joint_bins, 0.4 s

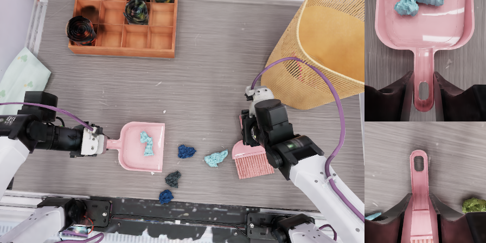R joints 22 82 44 -23 3 8, 278 -193 44, 46 14 -88, 25 -97 -2, 22. L joints 4 76 48 -64 48 94, 202 215 99, 2 -75 -66, -100 -2 0, 25. Camera 161 -1 751, 18 1 -98, 7 -100 0

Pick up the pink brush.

129 132 124 136 129 128 0 128 128 128 128 128 128 0
